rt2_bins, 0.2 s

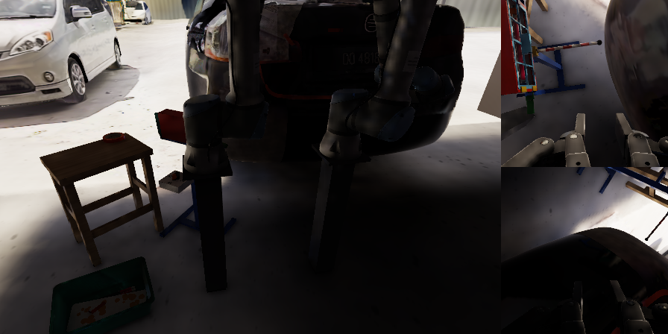R 174 -450 665, 55 59 -59, -11 75 65, 27. L 424 37 904, 16 20 -97, 70 -72 -4, 30. Camera -888 276 1096, 85 -18 -49, -20 -98 0

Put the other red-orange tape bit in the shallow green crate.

0 128 128 128 128 128 128 179 109 85 144 134 122 91 168
